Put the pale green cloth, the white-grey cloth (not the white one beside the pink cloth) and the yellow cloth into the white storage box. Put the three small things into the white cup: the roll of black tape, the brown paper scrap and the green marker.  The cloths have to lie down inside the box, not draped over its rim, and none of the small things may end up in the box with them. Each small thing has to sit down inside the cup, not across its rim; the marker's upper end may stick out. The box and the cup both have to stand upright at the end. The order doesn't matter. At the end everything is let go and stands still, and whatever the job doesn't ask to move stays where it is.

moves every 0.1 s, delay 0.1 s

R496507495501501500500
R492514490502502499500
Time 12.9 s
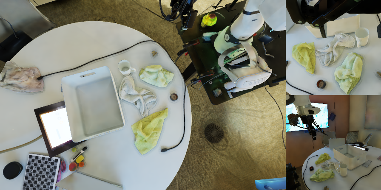C579 R537634341488594467528471408088e659543379

R485525482503503499500
R480533476504504498500
R477537472504504497500
R475539471504505497500
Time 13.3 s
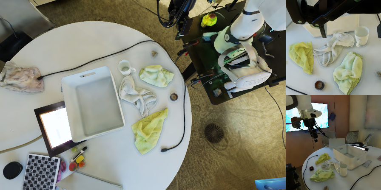C579 R534640337488595470526474407088e654541377

R473539471504505497500
R471537471504505497500
R476525478503504498500
R475525478503505498500
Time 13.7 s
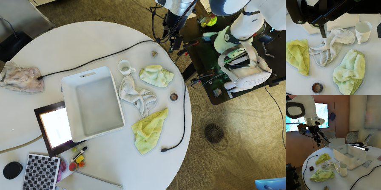C579 R529652330490596475522477405088e640537372

R474526476503505498500
R472530472503505498500
R477524477502504499500
R475527476502504498500
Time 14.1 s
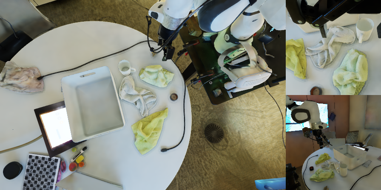C579 R524659325491597478519480404088e628536366

R474529475503505498500
R472532472503506498500
R476525477502505499500
R476528476503504499500
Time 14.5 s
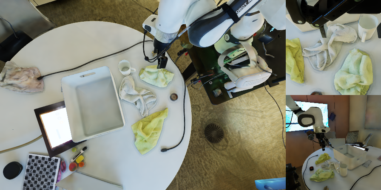C579 R520668319492598482515483403088e617537359

R474530475503505499500
R472533472503505498500
R477526477503504499500
R475528477503504499500
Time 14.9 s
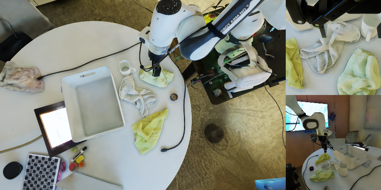C579 R515676313494599485511485402088e606540353

R474530476504504499500
R471533474504505499500
R476526479504504500500
R475529478504504500500
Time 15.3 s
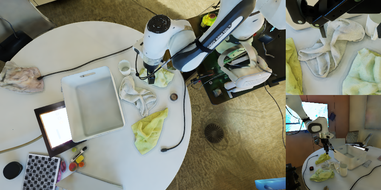C579 R510684307496599488508488401088e597545346

R474532477505504499500
R472535475505504499500
R471539474505505499500
R471542475506505498500
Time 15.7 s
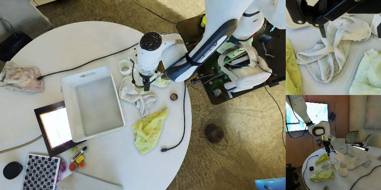C579 R505693301497600491504491400088e588551339

R473537479505504498500
R475534482505504499500
R478528486505503499500
R482523489505503499500
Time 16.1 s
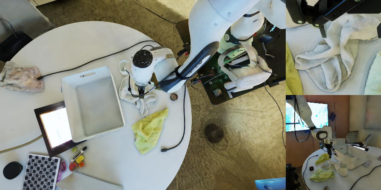C579 R500704294498600494500494400088e580560332

R485516491504502499500
R488513493504502498500
R489510495503502498500
R490508496503502499500
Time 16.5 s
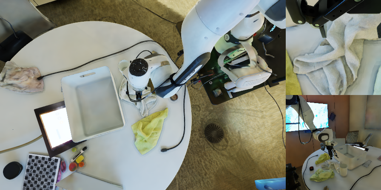C579 R497710291498600496499496400088e577566328

R491508497503501499500
R492507497503501499500
R493507497503501499500
R493507497503501499500
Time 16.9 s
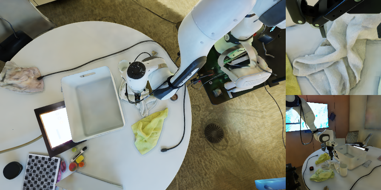C579 R496713290499600497498497400088e575569327

R494506498503501499500
R495503499503501499500
R495501500503501499500
R496499501503501499500
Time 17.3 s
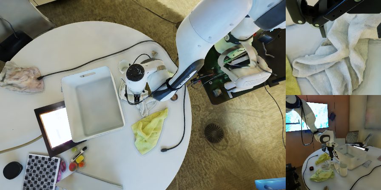C579 R495715289499600497497497400088e574571326

R496498501
R496498501
R497499501
R498500500
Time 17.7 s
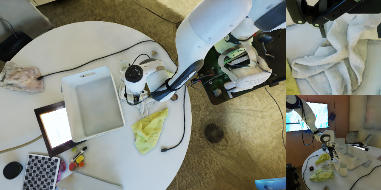C579 R494714289500600499497499400088e574571325

hold
hold
hold
hold
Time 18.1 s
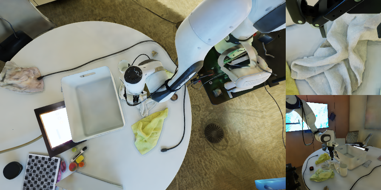C579 R494714289500600500496500400088e574572325

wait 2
R500510500
R500521500
R500536500
R499544499
R497541497
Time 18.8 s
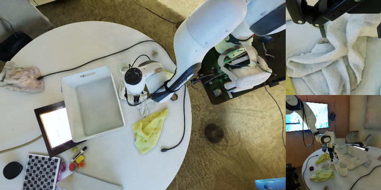C579 R495719290502600502497502400088e573574324

R497537496498500502500
R497531495497500502500
R498525494496501502500
R498518494496501502500
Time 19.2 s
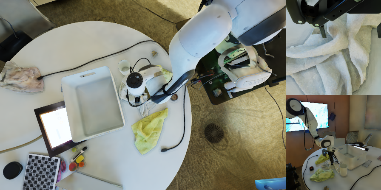C579 R496730291501600503497503400088e570581321

R499515495496501502500
R500513496496501501500
R502515497496501501500
R503518497496501501500
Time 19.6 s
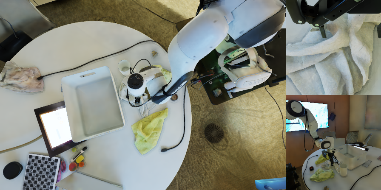C579 R495733291501600503498503400088e569583321

R503519497496501501500
R504521498496501501500
R505523499497501500500
R506522499497501500500
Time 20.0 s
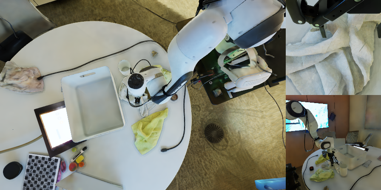C579 R495733291500600503498503400088e568584321

R506521500497501500500
R506520500497501500500
R506519500497501500500
R506518500497501500500
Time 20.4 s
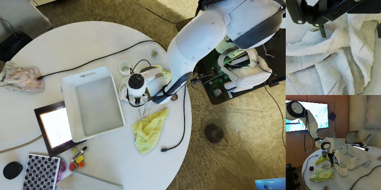C579 R495734291500600502498502400088e568584321

R506518500497501500460
R506518500497501500460
R506518500497501499460
R507521504498501499460e493511502
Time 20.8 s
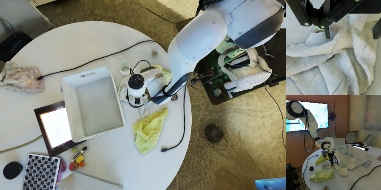C579 R495733290499600502498502400071e569584321

R508523506498502499460
R510525507498502498460e492513501
R511528507498501498460
R512528506498501498460
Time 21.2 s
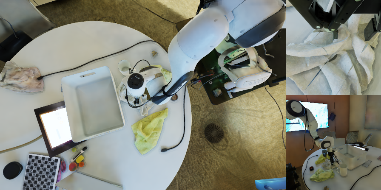C579 R494731289498600501497501400050e569583321

R512528506499501498460
R512528506
R512528506
R512528506
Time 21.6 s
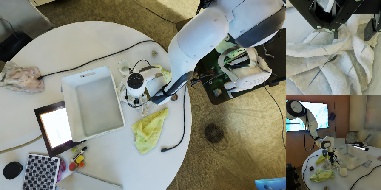C579 R494731289498600501497501400049e569583321

R512529506
R512529506
R512529506
R512529506
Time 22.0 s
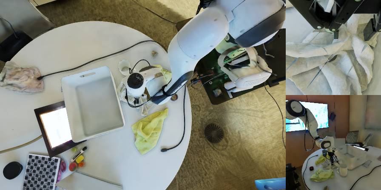C579 R494731289498600501497501400049e569583321

R513529506
R513529506
R513529506
R513529506
R513529506
R513523506
R513517505
R513511506
R513506506
R513500506
R513494506
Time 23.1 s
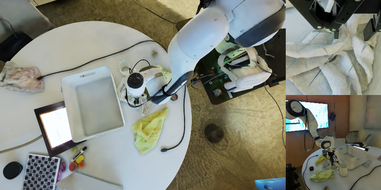C579 R493731289498600501497501400048e569583321

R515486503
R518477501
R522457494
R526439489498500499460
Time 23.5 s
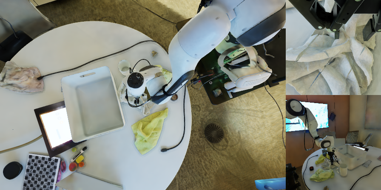C579 R494729289499600501497501400042e570581322

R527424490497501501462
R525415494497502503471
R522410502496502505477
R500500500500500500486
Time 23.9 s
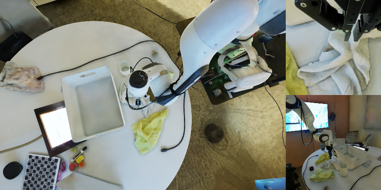C579 R496711284496600499496499400008e577570323

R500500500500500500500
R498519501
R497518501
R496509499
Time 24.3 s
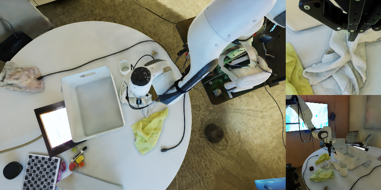C579 R497706284496600499496499400000e580565324

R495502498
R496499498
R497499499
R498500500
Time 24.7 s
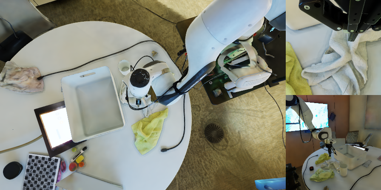C579 R497707284496600500496499400000e579567323

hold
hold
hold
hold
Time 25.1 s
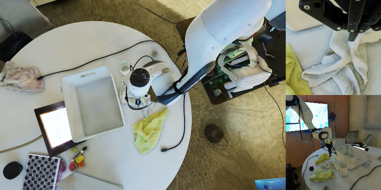C579 R496707284495600499496499400000e579567323

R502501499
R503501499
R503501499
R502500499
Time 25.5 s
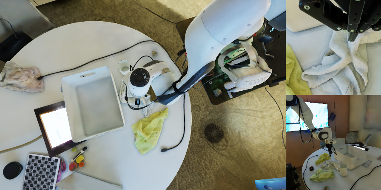C579 R496707284495600499496499400000e579567323

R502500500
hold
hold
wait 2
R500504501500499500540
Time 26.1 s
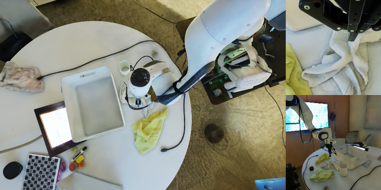C579 R496708284495600499496499400000e579567324

R499509502500497499540
R498514503500496499540
R497518503500495499540
R496522503501494499540
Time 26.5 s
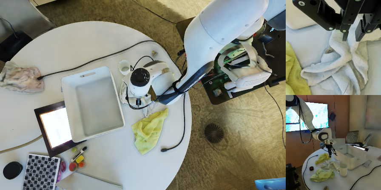C579 R497709284496600499497498400024e578568324

R495525502501493498540
R494526501501492498540
R491527499501492499540
R490528499500491499533
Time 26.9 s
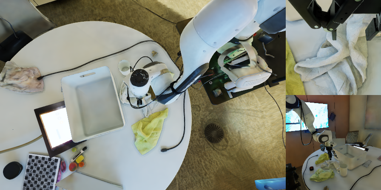C579 R498716286498600499502499400059e576571323

R490528498500491499524
R491533498501493499515
R491537498501495500506
R492539498501496500500
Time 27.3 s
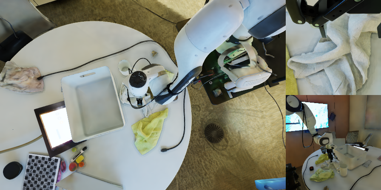C579 R497723286500600499508499400088e572576323

R494538498500497500500
R494534499
R493525499
R494519499
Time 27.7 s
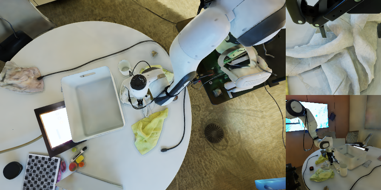C579 R498733287500600499509499400088e569582321

R495515498
R497515499
R498518500
R499519500
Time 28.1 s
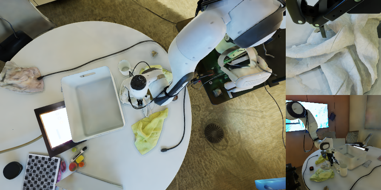C579 R497735287499600499509499400088e568584321

R500521501
R501524501
R501524501
R502524501501497500500
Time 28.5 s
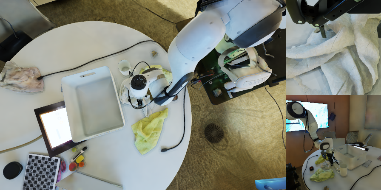C579 R497735287499600499508499400088e568585321

R502523501501497499500
R502523502501497499500
R502523502501497499500
R502523502501497499460
R502523502501497499460
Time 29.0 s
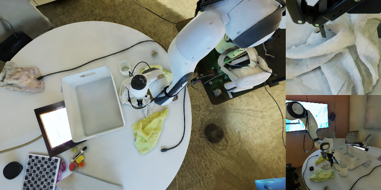C579 R497735287499600498509499400087e568585321

R502523502501498499460
R505527506502498498460e495519494
R506530508503498498460
R506530509503498498460
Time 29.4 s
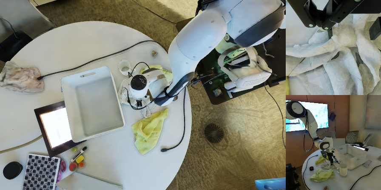C579 R496733285498600497509497400067e568584322

R506530509503498498460
R506530509503498498460
R506530509503498498490
R506530509503498498490
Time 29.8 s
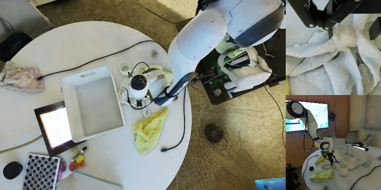C579 R496733285498600497510497400066e568584322

R506530509503498498490
R506530509503498498490
R506530509503498498490
R506530509503498498490
R506530509503498498490
R506530509503498498490
R506530509503499498490
R506530509503499498490
R506530509503498498490
R506530509503498498490
R504526508503498498490
R502522506503498498490
R500518504503498498490
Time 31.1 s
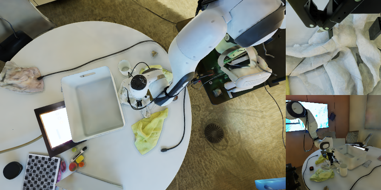C579 R496733285498600497510497400065e568584322

R498514503503498498490
R498515503503498498460
R500517504503498498460
R502521504503498497460
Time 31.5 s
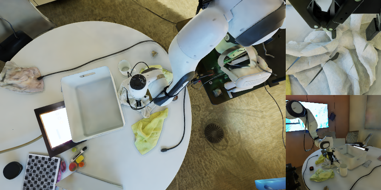C579 R495731284497600497509497400054e568583322

R502521504503498497460
R502522504503498498460
R502522504503498498460
R503522504503498498490
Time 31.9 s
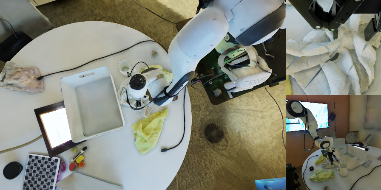C579 R495731285497600497509497400051e568583322

R503522504503498498490
R503522504503498498490
R503522504503498498490
R503522504503498498490
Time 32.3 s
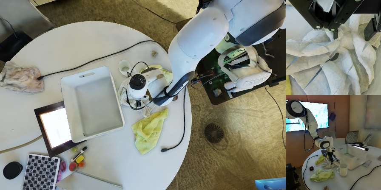C579 R495731285497600497509497400051e568583322

R503522504503498498490
R503522504503498498490
R503522504503498498490
R503522504503498498490
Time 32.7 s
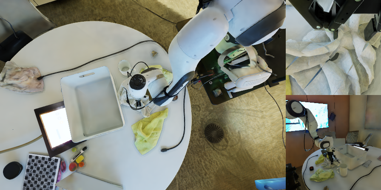C579 R495731285497600497509497400051e568583322

R503522504503498498490
R503522504503498498490
R503522504503498498490
R503522504503498498490
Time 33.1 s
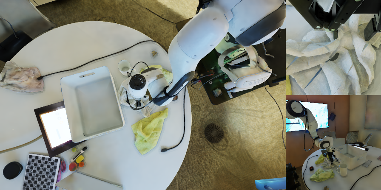C579 R495731284497600497509497400051e568583322

R503522504503498498490
R503522504503498498490
R503522504503498498490
R503522504503498498490
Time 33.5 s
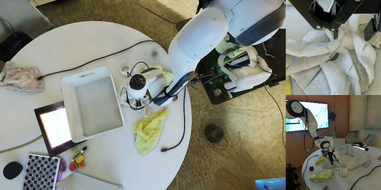C579 R495731284497600497509497400050e568583322

R503522504503498498490
R503522504503498498490
R503522504503498498490
R503522504503498498490
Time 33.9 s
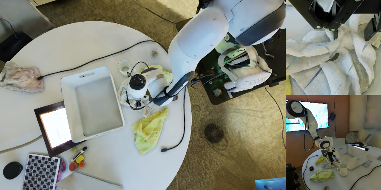C579 R495731284497600497509497400050e568583322

R503522504503498498490
R503522504503498498490
R503522504503498498490
R503522504503498498490
R503518504503498498490
R502515504503498498490
R502511503503498498490
R502507503503498498490
R501503503503498498490
R501499502503498498490
R501496502503498498490
R501494502503498498490
R500494502503498498490
R500494502503498498490
R500495502503498498490
R500495502503498498490
R499495502503498498490
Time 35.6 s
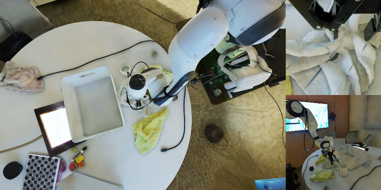C579 R495731285498600497509497400050e569583322

R499495502503498498490
R499495501
R499496500
R499497500
